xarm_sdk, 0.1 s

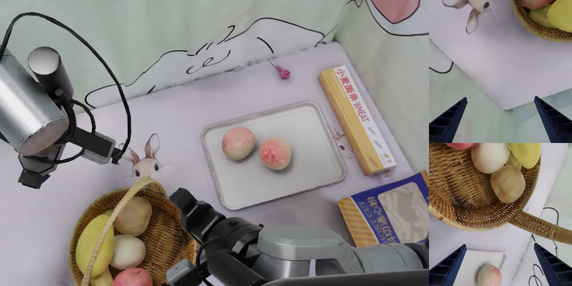R 301 82 152, 42 46 -78, 55 56 62, 93. L 425 314 206, 15 14 -98, -94 33 -9, 94. Camera 142 45 866, 39 -3 -92, -7 -100 0
right.set_servo_cartesian([301.0, 82.0, 152.1, 141.4, -1.1, 136.3])
right.set_gripper_position(764)
left.set_servo_cartesian([425.5, 313.8, 206.3, -174.6, 10.6, -108.4])
left.set_gripper_position(770)

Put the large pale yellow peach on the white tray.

right.set_servo_cartesian([293.9, 105.2, 146.1, 142.9, 1.5, 143.3])
right.set_gripper_position(761)
left.set_servo_cartesian([426.0, 312.9, 207.9, -174.6, 10.5, -108.5])
